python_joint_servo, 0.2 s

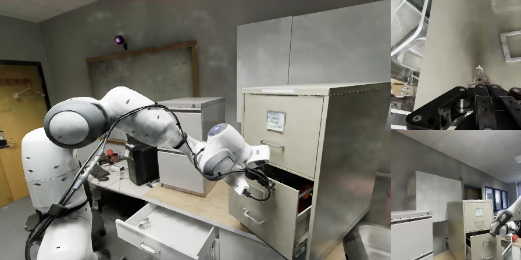R joints -31 0 -8 -129 -2 170 1, 521 -425 398, 50 -41 -76, 63 78 -1, 0. Camera -171 -547 806, 81 53 -24, 54 -84 -4
arm.servo_j([-0.545, 0.003, -0.142, -2.253, -0.031, 2.961, 0.016])
arm.gripper.move(0.000)

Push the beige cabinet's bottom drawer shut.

arm.servo_j([-0.546, 0.183, -0.101, -2.065, 0.055, 3.047, -0.039])
arm.gripper.move(0.001)
